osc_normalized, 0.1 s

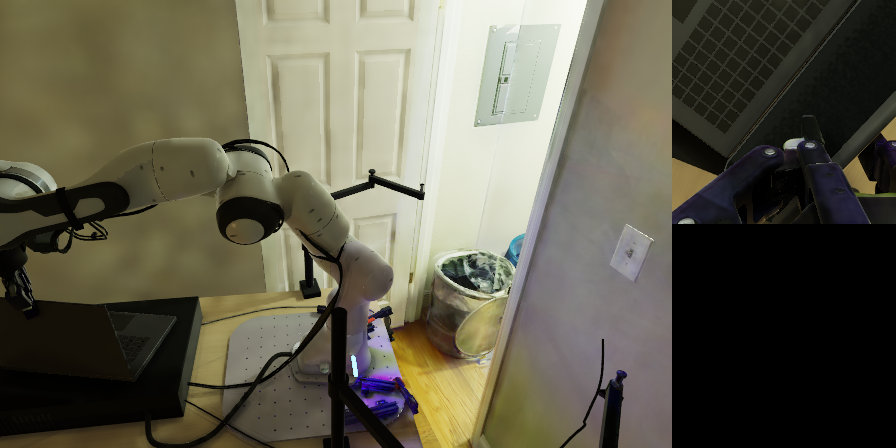R 688 70 327, -2 -3 -100, -41 91 -2, 23. Camera 140 842 954, -11 -85 -52, -99 13 0

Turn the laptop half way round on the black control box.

[-0.020, 0.012, 0.000, -0.001, -0.001, 0.058, 1.00]
